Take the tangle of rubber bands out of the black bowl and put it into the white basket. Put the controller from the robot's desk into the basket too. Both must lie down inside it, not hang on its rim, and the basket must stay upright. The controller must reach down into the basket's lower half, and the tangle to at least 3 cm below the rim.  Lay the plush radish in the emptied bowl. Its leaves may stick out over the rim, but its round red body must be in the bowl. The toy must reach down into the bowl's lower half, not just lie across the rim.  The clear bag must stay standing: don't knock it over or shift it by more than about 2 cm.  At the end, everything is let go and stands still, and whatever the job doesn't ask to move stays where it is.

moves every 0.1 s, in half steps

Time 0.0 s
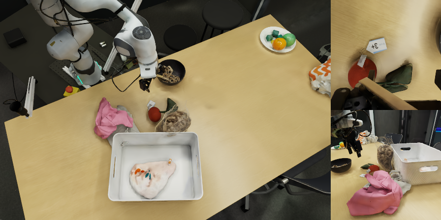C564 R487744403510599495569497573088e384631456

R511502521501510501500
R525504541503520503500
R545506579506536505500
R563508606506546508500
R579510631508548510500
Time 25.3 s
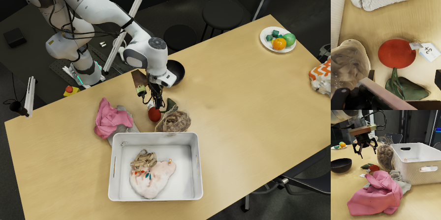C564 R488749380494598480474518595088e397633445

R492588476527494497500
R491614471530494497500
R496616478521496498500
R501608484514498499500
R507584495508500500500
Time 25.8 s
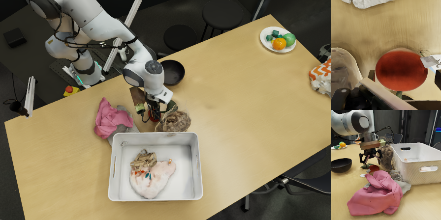C564 R486767376496600492471506596088e404637435

R507564498
R506534497
R503514494
R501502493
R501498493
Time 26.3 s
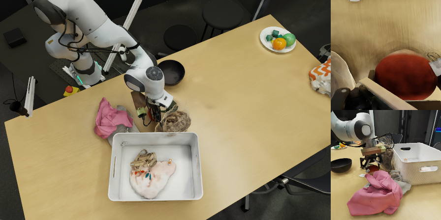C564 R486774377496600494471504596088e407639431

R501498493497500500460
R501500493497500500460
R503500497500500500460
R503502500500500500460
R501502501500500500460
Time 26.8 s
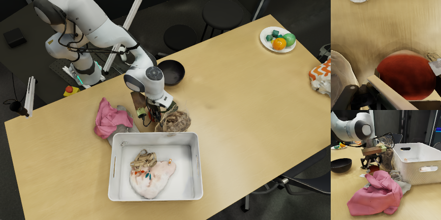C564 R486774376496600493471505595074e407639431

R501502501500500500460
R502476504500502500460
R502450504
R510416536505494494490
R515388570512486487490
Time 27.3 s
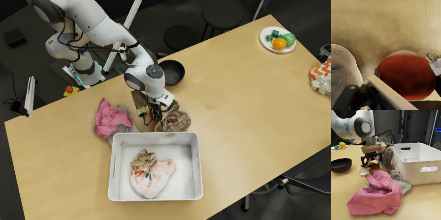C564 R489769376499600493470506595074e406638433

R526386623519474476490
R528396663523464469490
R526418688525456463490
R525436698528452460490
R529450694528452458490
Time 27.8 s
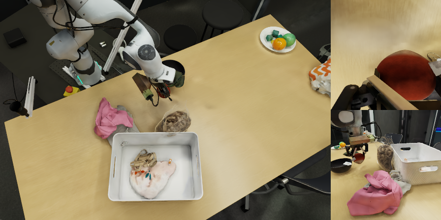C564 R499752405520597512449500586074e395633447

R536458687526454456490
R540472679521460459490
R544482675517464464490
R531530633510476474490
R519574593505484483490
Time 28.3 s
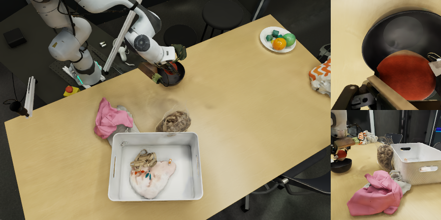C564 R509750437536588531431503572074e392632452

R504596547502492491490
R499604518
R502586504
R506568503
R509538505
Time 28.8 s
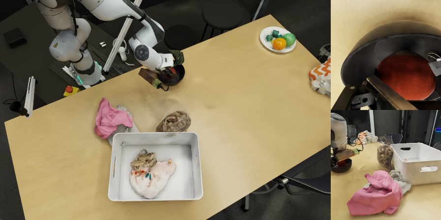C564 R507766439536588532429503571074e401634448

R513516509
R515500511
R515494511
R513494512501500496514
R512496511501500496513
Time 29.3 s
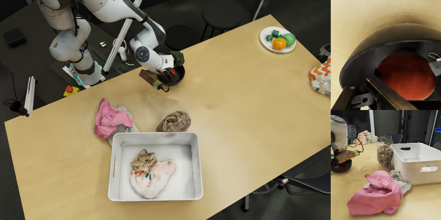C564 R508768440536587532429503570077e403634447

R508498510501500496513
R506500505500500497508
hold
hold
hold
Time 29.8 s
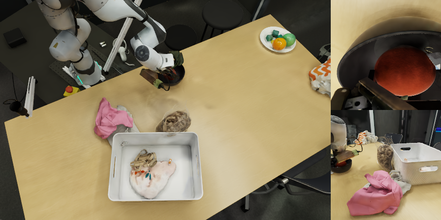C564 R509767441538587532429505570087e404634448

hold
hold
hold
R490478491
R479456484
R464424478
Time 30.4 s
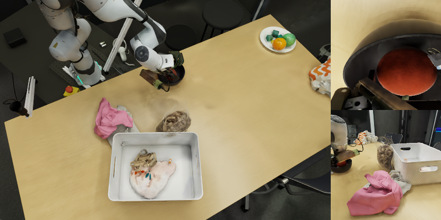C564 R509766439539587531430506571087e402634448

R447396479
R424378504495492506500
R404370529485486511500
R386370569474480514500
R374372597465478514500
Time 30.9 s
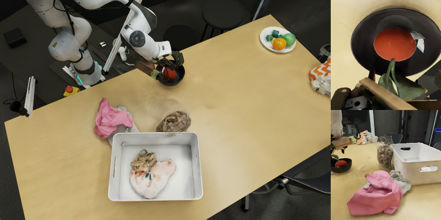C564 R503745441534589529423509563087e383632458

R364378611460476515494
R361382612457476515494
R354392605454476515494
R352400598453476514500
R346414590450476514500
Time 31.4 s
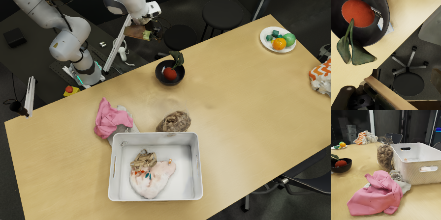C564 R483723465523597512410516540079e351641476

R341424586448476512500
R338436580447476511495
R335444577447474511495
R332454572445474510494
R333462568445474510500
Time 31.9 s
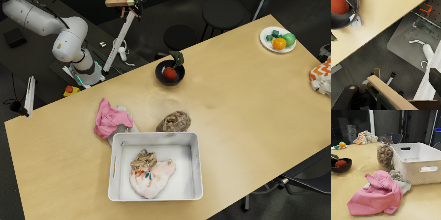C564 R455713486515598486402516511073e327657477

R333478565444472508500
R337490563442470510500
R349520563440468510494
R363544562438466509494
R396582555449476505493
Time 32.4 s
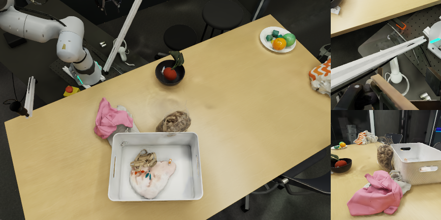C564 R427719504516589458402507479066e317667469

R427610547462486503500
R464636537476496503500
R493654531485500502500
R515666522490502502500
R526670519492504503500
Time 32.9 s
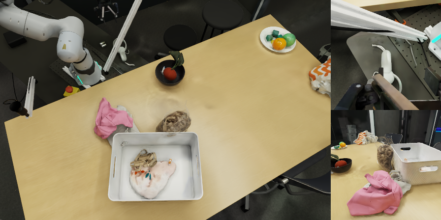C564 R421746512520581445405502468064e319666473

R526658516492504503494
R523642516493504502494
R516608515496506502495
R509580514499506499500
R505542513501506499500
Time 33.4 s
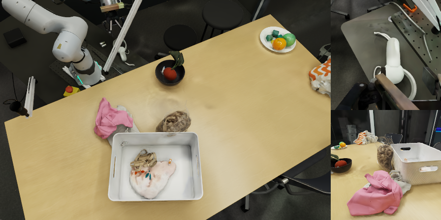C564 R425770514519579441406497466058e328662487

R502516510501508496500
R499502507503508494500
R499496504503508494500
R501496501503508494500
R501496499503508494500
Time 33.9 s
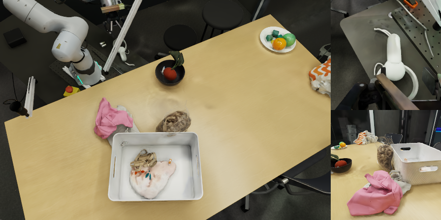C564 R425772516518579442406497467058e330661489

R501496499501506496500
R503496497
R503494497
R506494497
R506494497
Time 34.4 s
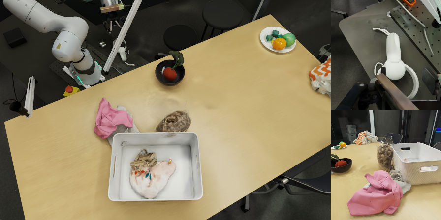C564 R424772516518579442405499469058e330661489

R506494497
R503496497
hold
hold
hold
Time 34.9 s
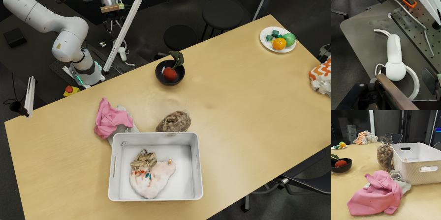C564 R425771516518579442405499469058e331660489

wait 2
R505522483499500499500
R510542466497502497500
R516570444
R521592430497504497500
R519598428
R518596430
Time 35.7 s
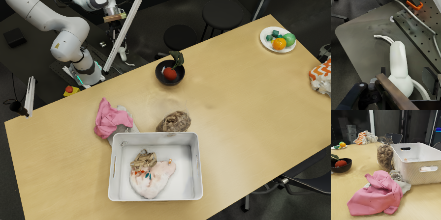C564 R429783506520577440405500469058e333662494

R514586440
R513580447
R509566457
R507556463
R503540476
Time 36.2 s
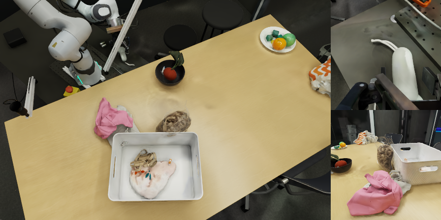C564 R431794497520577439404501471058e337664501

R501526484
R500518492
R498514493
R498512493
R498512493
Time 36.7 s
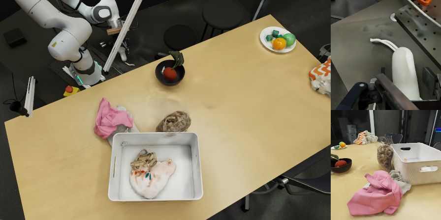C564 R431796497519578440404501471058e338664502

R500510492501500501460
R502508491500500500460
R504504493499500499460
R506502497499498499460
R506500500499498499462
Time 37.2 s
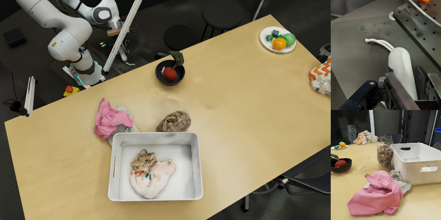C564 R431797496518578440404499471038e338665503

R506500500499498499462
R506500500499500499462
R506500500
R506500500
R506500500
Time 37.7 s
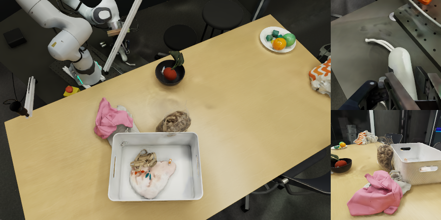C564 R431797495518578440404500470038e338665503

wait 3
R499500504
R499500504
R490484526
R480466546
R465440577
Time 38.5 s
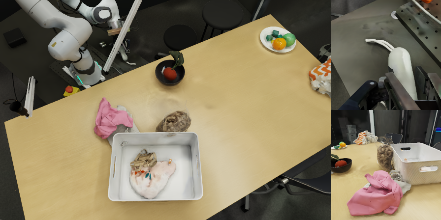C564 R431797498518579441405500470038e337665502

R452416597
R446400605
R441394603
R445384590497504497490
R449374578497506497490
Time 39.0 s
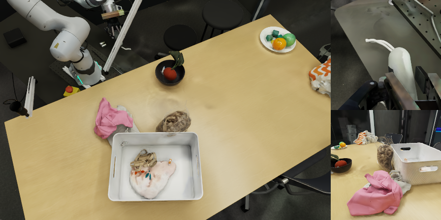C564 R423782519520579442405501468038e332663494

R454346548498526496490
R457322523500546494490
R464300497502560491490
R469288483502566491490
R477286466502570491490
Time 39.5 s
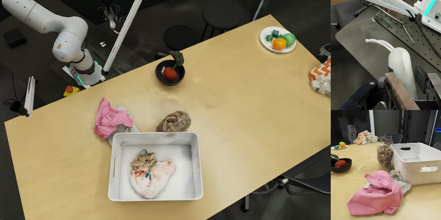C564 R417751525508580441400506495038e331658486

R481286456504572490490
R497296429502570489490
R512306406499570489490
R536332374497550492490
R552356350494532495490
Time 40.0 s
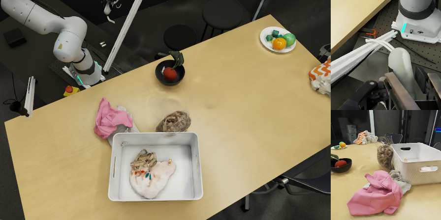C564 R421717514491583445406511533038e334653480

R567392328494518497490
R572420317493508502490
R576444307493504505490
R580460302493502505490
R582474299494502503490
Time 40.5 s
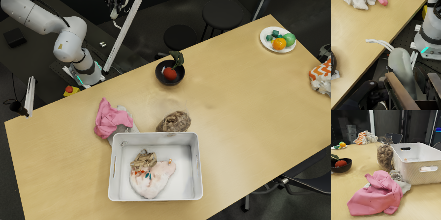C564 R438701484490583445408513537038e336649476

R579480297
R573490291496502504490
R566496290496504504490
R556506289499524501490
R546514288501546499490
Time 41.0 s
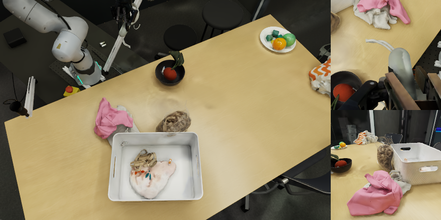C564 R452698449489583446411516543038e341646475

R538524286504560496490
R533532285504568496490
R524538286505572494490
R518542290505574494490
R514544291507576495490
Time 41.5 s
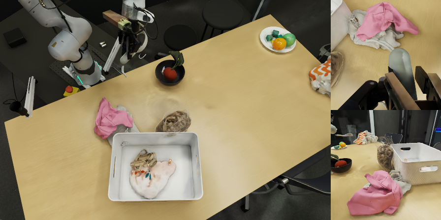C564 R457702411476588458437518575038e359638475

R514546291507576495490
R514548291507576495490
R514550288506574497490
R514552288506574497490
R515554287507574498490
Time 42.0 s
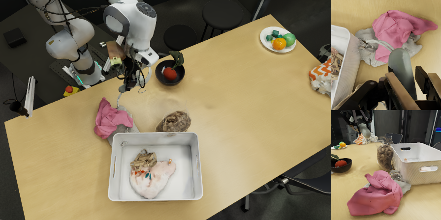C564 R459707375469592477478517596038e381632459

R515554287506570500490
R516556285507566501490
R517558288507546504490
R518560292506530508490
R517560297505518510490
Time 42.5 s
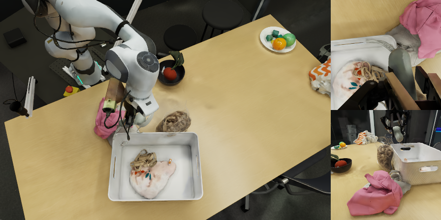C564 R462713336470595488508515598037e400637432

R516558298506510511490
R509554308506506514490
R504552320505504515490
R501548356506502517490
R500544387506502517490
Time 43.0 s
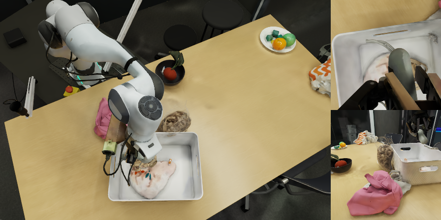C564 R465718305471595489510514598037e413652409

R498536431504502517490
R494530462504502517490
R489526485504502517490
R484522497504502517490
R482524502504502517490
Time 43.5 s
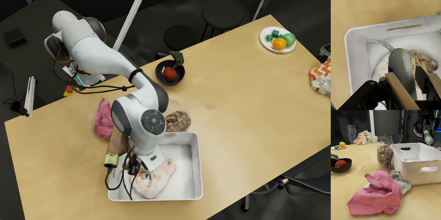C564 R467719298471595490511514598037e417661402

R482526505504502517490
R483526501502502515490
R487520499501500511490
R491510498499500507490
R496500499
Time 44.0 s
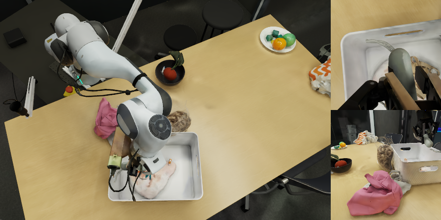C564 R465723298464593491510513599037e420664401

R496494502
R499492501
R497496503
R499498504
R499500504
R499500504
R499500504
R499500504
R499500504
R500522500
R501546496
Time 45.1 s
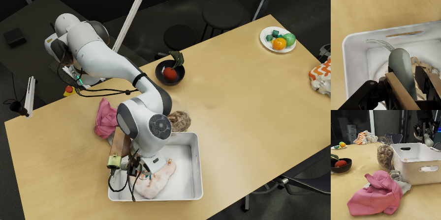C564 R465723298464593491510513599037e420664401

R504582490
R509610478
R510630471
R511642467
R511638464496502496490
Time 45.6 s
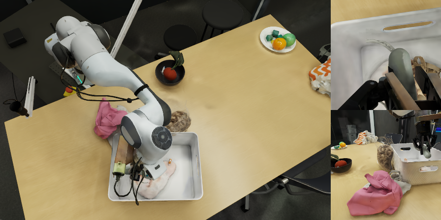C564 R465742296463593493509511599037e421667399

R514632464496502496490
R511608467496502496490
R511588470496504496490
R511566473496504496490
R511554473493502496490
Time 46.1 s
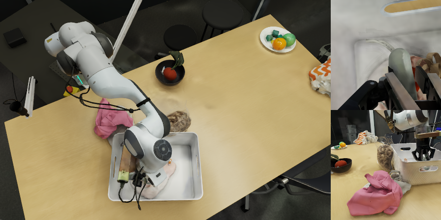C564 R466759294463593494509511599037e422673395

R513536474493502496490
R512522475493502496490
R510514480494502497490
R510510480494502497490
R509512478494502497525
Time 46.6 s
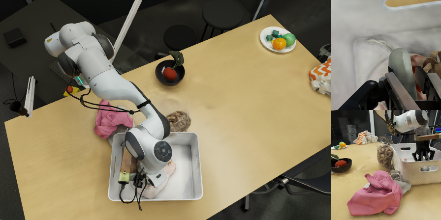C564 R466762293463593493509511599037e423675394

R509512478494502497525
R509512481496502496525
R506512487497502497518
R502510491499502499510
R501508496
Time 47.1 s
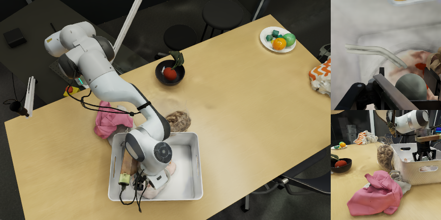C564 R467763291464593491510513599062e423676393

R500504500
hold
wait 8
R503474506
R508450510
R505422515
